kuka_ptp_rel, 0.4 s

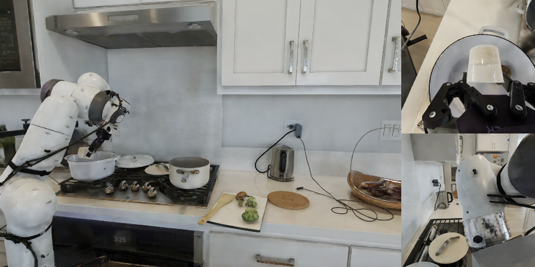R joints 18 27 43 -94 17 109 80, 271 590 162, -50 27 -82, 48 88 -1, 68. Camera 53 -810 489, 55 82 -16, 83 -55 0

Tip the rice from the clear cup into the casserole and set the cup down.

PTP_REL {A1 -4.62, A2 5.70, A3 2.97, A4 -0.51, A5 10.37, A6 -1.63, A7 -6.94}
GRIP(67.4)
